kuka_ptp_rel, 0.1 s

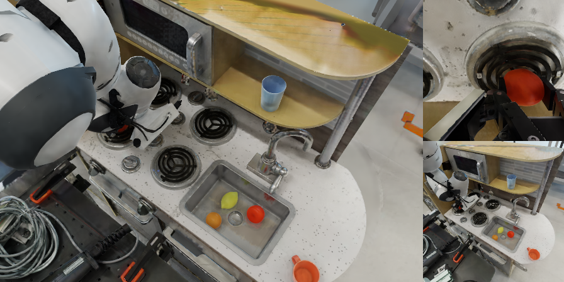R joints -11 63 27 -108 15 168 -105, 550 227 39, -3 44 -90, -100 -5 1, 42. Camera 269 -331 849, 42 34 -84, 64 -77 0

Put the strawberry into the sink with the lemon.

PTP_REL {A1 -1.41, A2 -2.00, A3 -0.11, A4 -2.63, A5 0.60, A6 0.93, A7 1.25}
GRIP(2.5)
